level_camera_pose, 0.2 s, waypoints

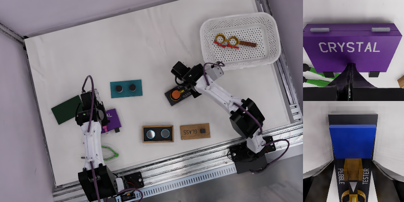R 193 1287 186, 33 93 17, 49 -1 -87, 56. L -213 1267 17, -3 100 8, 94 0 33, 0. Camera 1322, 0 100 9, 100 0 0
R548822297533593517549499413056 L447817254497600508594500533000

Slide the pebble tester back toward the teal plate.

R548821297532593518550500413056
